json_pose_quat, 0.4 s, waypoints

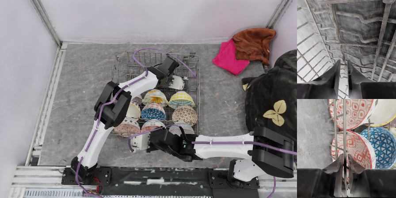R 164 36 90, 46 62 -64, 84 -6 54, 11. L 493 9 45, 56 -12 -82, -80 19 -58, 12. Camera -143 26 978, 48 2 -88, 2 -100 -2
{"right": {"position": [0.164, 0.036, 0.090], "rotation": [0.033, -0.593, -0.685, -0.422], "gripper": 0.011}, "left": {"position": [0.493, 0.009, 0.045], "rotation": [0.192, -0.594, 0.746, -0.233], "gripper": 0.012}}

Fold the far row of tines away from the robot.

{"right": {"gripper": 0.000}, "left": {"position": [0.496, 0.009, 0.039], "rotation": [0.189, -0.597, 0.745, -0.229], "gripper": 0.000}}
